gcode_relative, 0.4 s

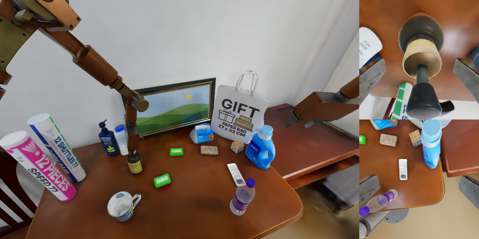R 496 -446 362, 31 16 -94, 13 -98 -13, 84. L 552 241 171, -8 20 -98, -93 -38 0, 70. Base. Camera 71 2 716, 79 0 -61, 0 -100 0

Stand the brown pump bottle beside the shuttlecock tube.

T1 G91 G1 X0.0 Y0.0 Z0.0 A0.0 B0.0 C0.0 S83.6
T2 G91 G1 X1.8 Y-1.9 Z-3.9 A-0.1 B-0.3 C0.0 S69.8
